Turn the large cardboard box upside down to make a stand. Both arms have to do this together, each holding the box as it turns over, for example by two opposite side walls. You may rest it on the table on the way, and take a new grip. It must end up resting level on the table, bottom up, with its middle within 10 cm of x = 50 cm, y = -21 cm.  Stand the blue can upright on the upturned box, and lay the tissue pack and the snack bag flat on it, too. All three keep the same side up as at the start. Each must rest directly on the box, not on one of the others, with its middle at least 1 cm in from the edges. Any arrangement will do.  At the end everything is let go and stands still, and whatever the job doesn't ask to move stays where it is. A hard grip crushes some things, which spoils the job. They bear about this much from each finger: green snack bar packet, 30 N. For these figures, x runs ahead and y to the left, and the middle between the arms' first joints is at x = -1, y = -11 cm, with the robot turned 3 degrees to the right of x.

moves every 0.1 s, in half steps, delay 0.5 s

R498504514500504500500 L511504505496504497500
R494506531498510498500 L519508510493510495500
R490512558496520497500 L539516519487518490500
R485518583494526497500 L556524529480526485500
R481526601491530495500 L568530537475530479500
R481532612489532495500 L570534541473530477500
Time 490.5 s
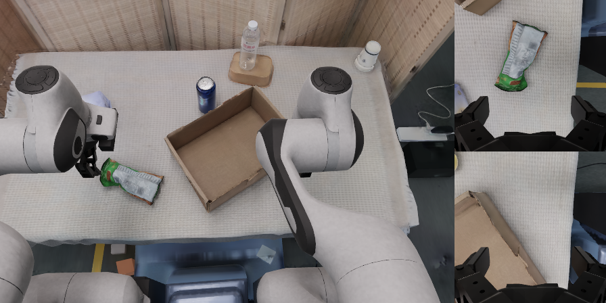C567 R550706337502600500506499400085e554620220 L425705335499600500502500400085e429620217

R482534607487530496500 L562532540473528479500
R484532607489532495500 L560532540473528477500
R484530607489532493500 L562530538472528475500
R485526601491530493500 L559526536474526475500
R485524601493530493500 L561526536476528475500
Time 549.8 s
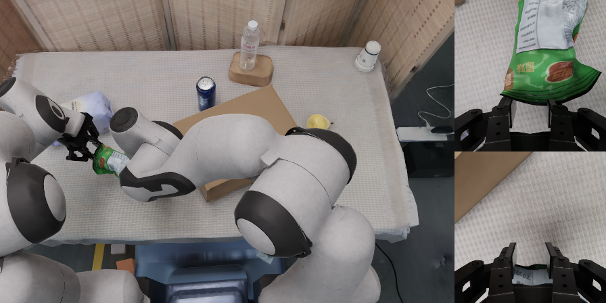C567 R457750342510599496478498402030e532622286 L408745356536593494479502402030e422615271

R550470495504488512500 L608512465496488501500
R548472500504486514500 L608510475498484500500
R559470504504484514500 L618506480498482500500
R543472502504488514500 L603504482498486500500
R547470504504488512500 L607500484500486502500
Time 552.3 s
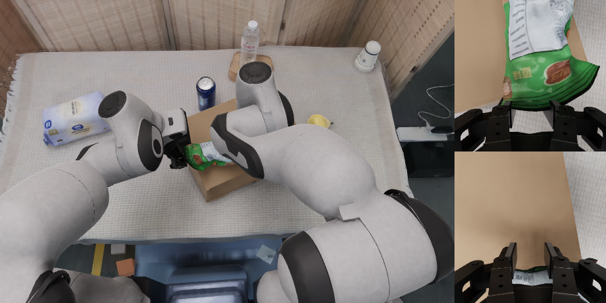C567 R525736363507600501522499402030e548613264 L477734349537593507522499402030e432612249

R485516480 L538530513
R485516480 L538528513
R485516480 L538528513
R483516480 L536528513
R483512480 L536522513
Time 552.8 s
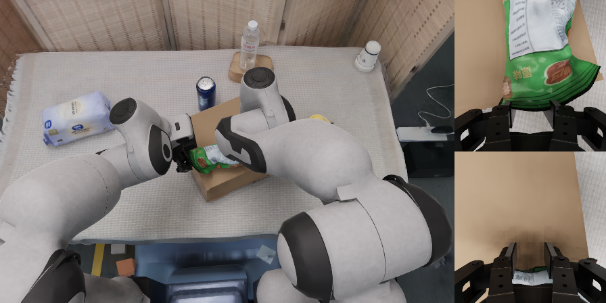C567 R527743365507600501524499403030e548614270 L479741350535593507524498403030e434613256

R483506480 L536518513
R483506478 L536514513
R483506478 L536512513
R483506478 L536512513
R483506478 L536512513
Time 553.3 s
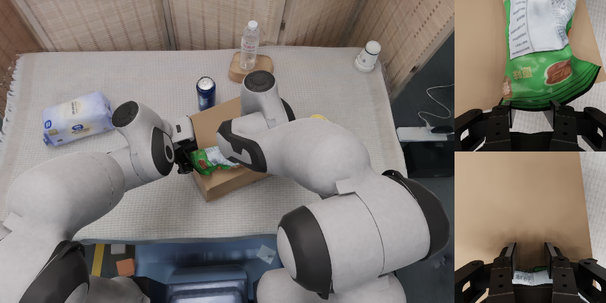C567 R528745365506600501525499403030e548614272 L479744350535593507525497403030e435613258

R483506478 L536512513
R483506478 L536512513
R500506484 L519510510
R517504488 L503510506
R537498493 L482504500
R556490497 L461496495
R552462497 L435488497
R538434497 L415478495
R506412499 L397478498
R478396499 L389482497
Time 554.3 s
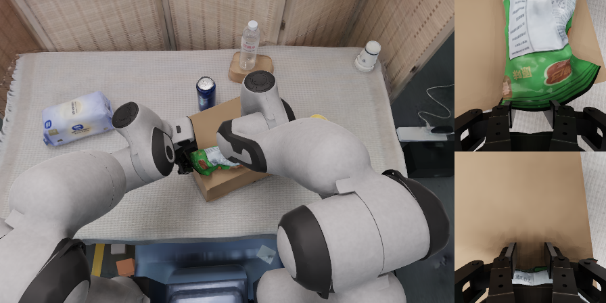C567 R528745365506600501524500403030e549614272 L479745350536593507525497403030e435613259

R459396497 L389490497
R436422503 L391498496501502504500
R418448507497500504500 L391504498
R407470512495502507500 L391506500
R426488506493502507500 L419506499501504504500
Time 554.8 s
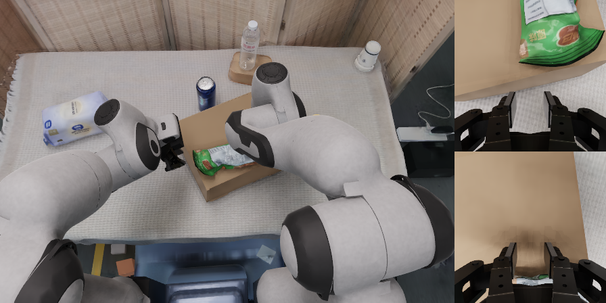C567 R534740369507600502524500403030e549614270 L469742351537592508525498403030e433613257

R425504512491500511500 L420506503
R424514518492500515500 L418506507500502502500
R412518524490498519500 L405506511
R426514518492500517500 L421506511
R420512521492498517500 L415508515
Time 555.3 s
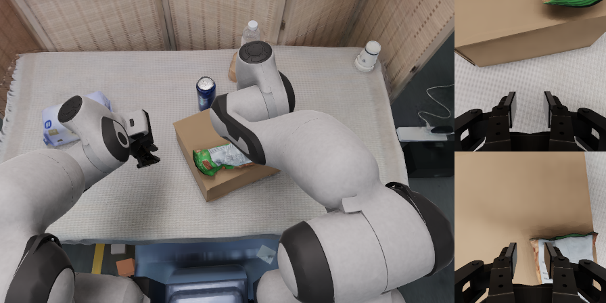C567 R524727373508600504526502403030e548613267 L450741353538592508527498404030e430612254

R414512524494498519500 L414512518499502504500
R403510527495498523500 L402516521
R420508519494498519500 L418520519
R418508521494498519500 L414522520496504503500
R414508524495496521500 L410524524496504503500
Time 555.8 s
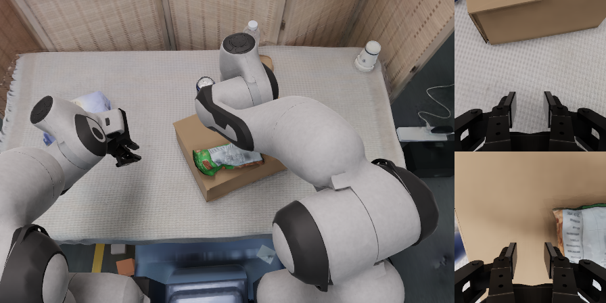C567 R512729378503600502527501404030e547615276 L437740354539591510528499404030e427612254

R405508527495496523500 L400524525496504503500
R420506519497496521500 L416524521495504505500
R418506521495496521500 L412524522495502505500
R414506524495496521500 L410524524495504505500
R405506527495494523500 L400524525494504503500
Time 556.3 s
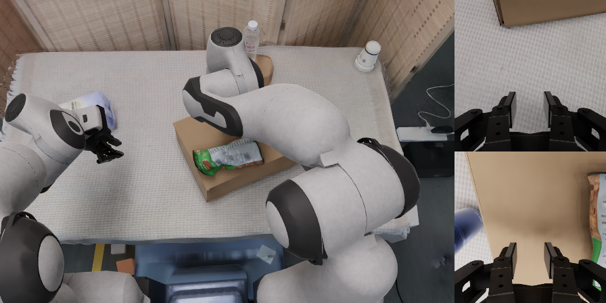C567 R499732384495600500529502404030e545619285 L424739356540591513530500405030e425613257

R420502521497494521500 L416524519494504503500
R416504521497494521500 L410526522494504503500
R412504524497494523500 L408526522495504505500
R403502527497492525500 L400526525495504505500
R420498521497492521500 L418524519495504505500
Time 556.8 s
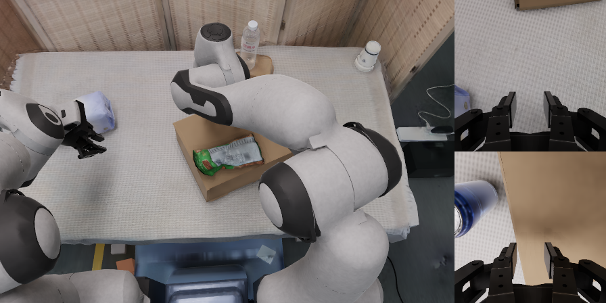C567 R484735390486599499530504405030e542623294 L409740360541590514531500405030e422614264

R416500523497492523500 L412526522494504503500
R413500526497492523500 L408526522494504503500
R401500529497492525500 L399526526494504503500
R418496523497494523500 L416526521494504503500
R414496524497492523500 L414528524494504503500
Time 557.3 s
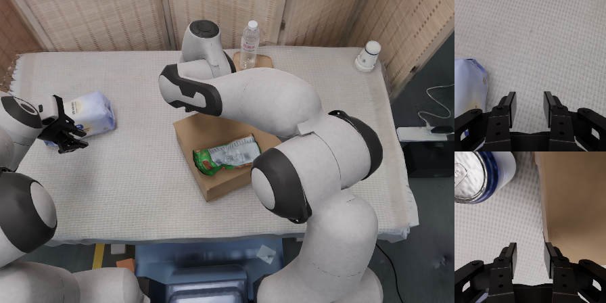C567 R472738395479598499531506405030e540629302 L396740364541590515533501406030e419615270

R411496526497492525500 L413530526494502501500
R401496529499492524500 L403528529494502501500
R416492523499494522500 L419528525494502501500
R412494524499492522500 L413528528
R407494527499492524500 L411530532
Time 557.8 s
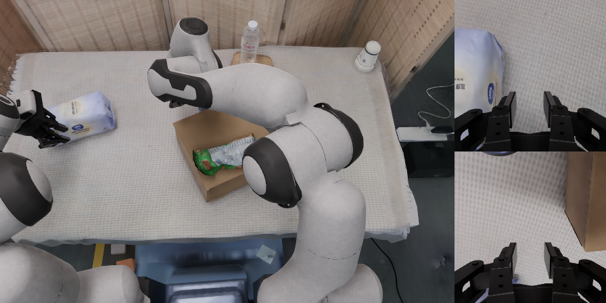C567 R459741400471596498533508406030e537636310 L382740367542590516534500406030e415618277

R397492532499492526500 L404528535496502501500
R415488526499494524500 L421528529
R411490526499492524500 L417532531
R409492526499492524500 L416534535498502498500
R401490527499492526500 L409534540
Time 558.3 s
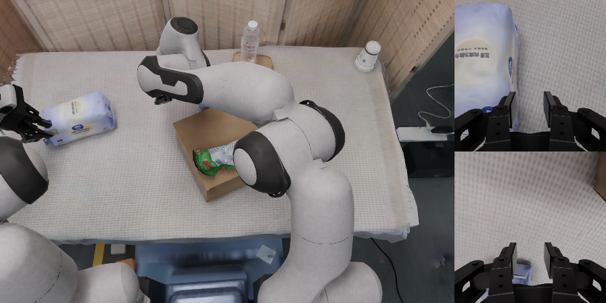C567 R446744405464593497534510407030e533644316 L368740371542590515535499406030e410622285

R416486521497492523500 L426534534
R422488519497492523500 L432542533
R429488516497492521500 L442548534498500498500
R433486513498494518500 L448548533
R439482508498494518500 L454548530
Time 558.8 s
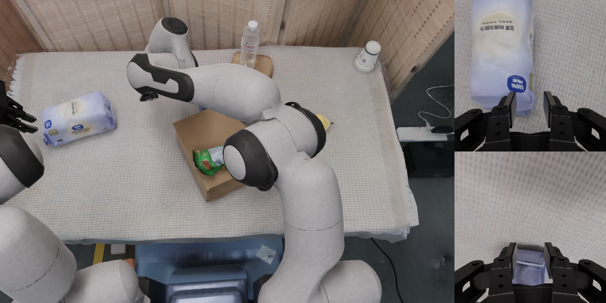C567 R431748411455589497535514408030e527656322 L354741376542590515536499407030e404628293

R452476504498494516500 L465542523
R458476502498494514500 L474542520
R464474499498494512500 L482540517
R465476497497494510500 L488540516
R467476496497494510500 L490542515
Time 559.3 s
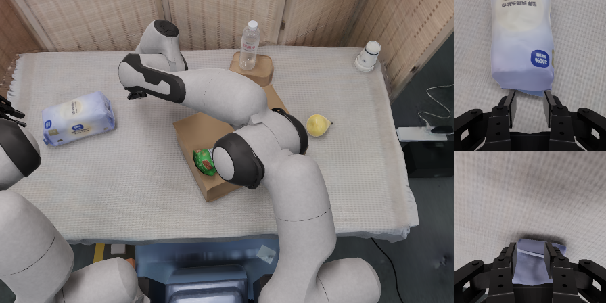C567 R421751414451587497535517408030e522665325 L345743380542590515536498407030e399634298

R469476496497494510500 L490542513
R471478496497494508500 L492542513
R473480496497494508500 L494542513
R477476497497494508500 L493538511
R484474498497496508500 L491534511
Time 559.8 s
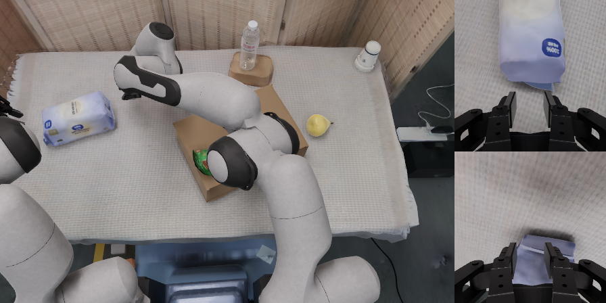C567 R416754414449586497535518408030e519671325 L342747383542590514537498407030e397639302

R488470498497496508500 L489530510
R490468497499496508500 L489526510
R489466495499496508500 L489526510
R489466495499496508500 L491526509
R489468495499496506500 L491526509
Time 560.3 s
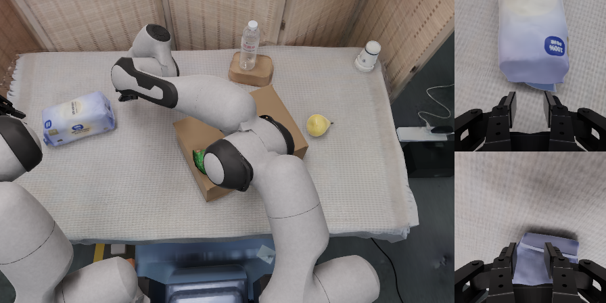C567 R413755414448585496536517408030e518674325 L342749383543589514536497407030e396640303

R493474493499496504500 L491522507
R497482492 L493512505
R499490494 L497502504
R501498496 L500494502
R503504496 L502492500
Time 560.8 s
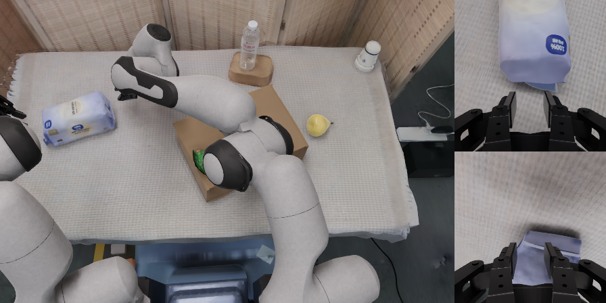C567 R413754415446584496535518408030e517675325 L342751384543589514536497407030e395641303

R504506497 L504494497
R504506497 L503494496
R504506497 L503496496
R504504497 L503496496
R502502500 L503496496
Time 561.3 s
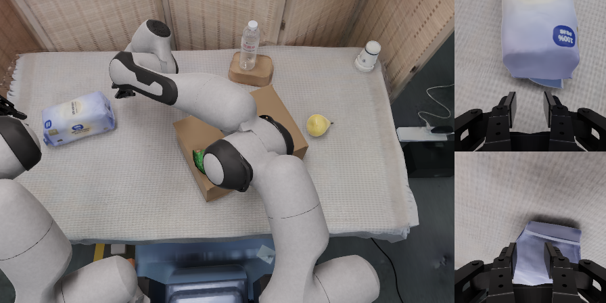C567 R412751414445583495537518409030e517673325 L340754385543589514536498407030e394643305

L503496496
R503498504 L503496496
R503498504 L503496496
R503498504 L505498495
R503498504 L505500495
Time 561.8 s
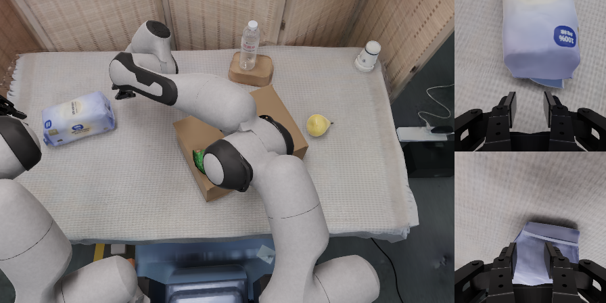C567 R412752413445584494537518409030e517673325 L340754385543589514536498407030e394643305

L503500496
L504500497
hold
hold
hold
hold
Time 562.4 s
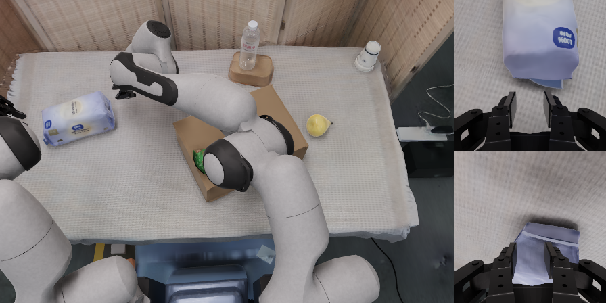C567 R412751414445584494537518409030e517673325 L341753385543589514536498407030e394643304

R500514498 L500514502
R500526498 L500526502
R498550498 L500550502
R494568499 L501572504
R490580501 L499584508
R486584502 L498592512502504498500
R482576504 L496584513
R478564505 L494574513
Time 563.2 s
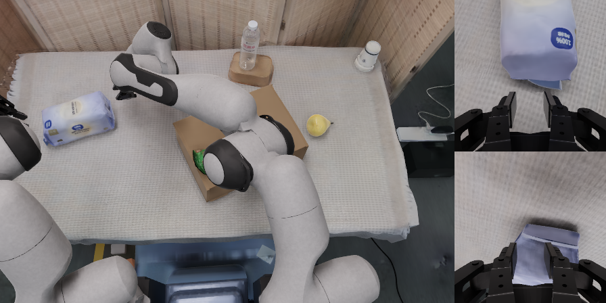C567 R412753414446584495537518409030e517674325 L341754384543589514536498407030e394643304

R475542509 L490552513
R475526511 L488536514
R471514512 L492520517
R467508510 L499512520
R465508507 L505510524
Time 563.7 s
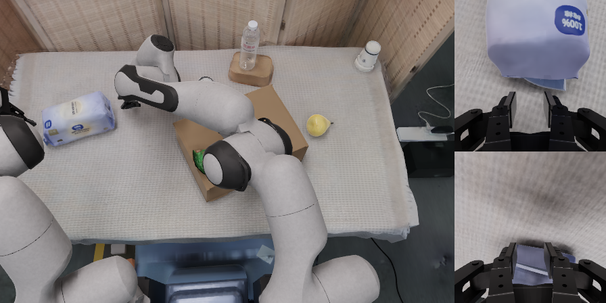C567 R413765412447584494537517409030e517678326 L343766384542590513536497407030e393646307

R462508505 L509510525
R462510503 L513510522
R462510503 L515510520
R462510505 L519510520
R464510505 L520510517
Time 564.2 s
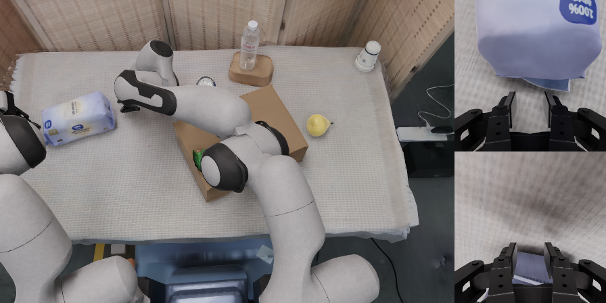C567 R411769411446584494537517409030e516681326 L345770384543590513536496407030e393648309

R460510503498506500500 L526508517
R458512500 L533506518
R449512493 L543504522
R442512486 L554502525
R441512482 L554502525
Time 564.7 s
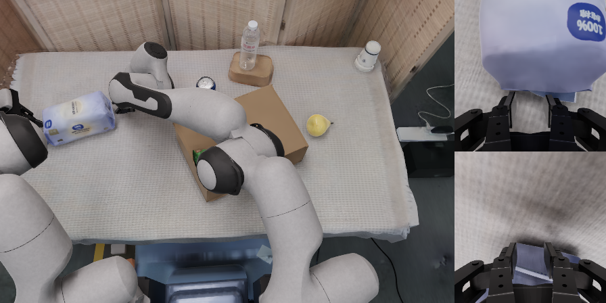C567 R407769410446584494538519410030e513683325 L348770387543589513534498406030e394648309

R440510476 L556502525501498494500
R442484471 L556474525501498492500
R443458469 L556448525501500492500
R445426467 L556418525501500492500
R447402465 L556392523499502490500
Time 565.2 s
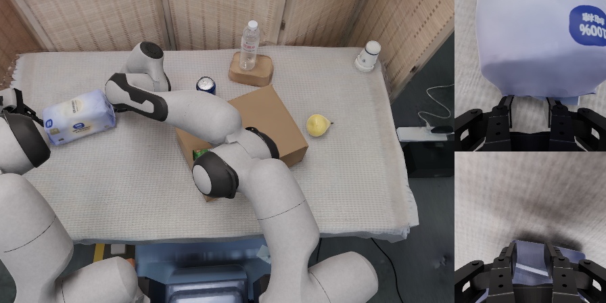C567 R405769411446584496536519409030e511686324 L349771387541590514535499406030e395648309

R450400460494496503500 L559392516499504490500
R454410456494496501500 L560402514496504488500
R455438452492496501500 L562428512496504488500
R457464449492496499500 L564452510494506489500
R459484447492496499500 L564474510494506489500
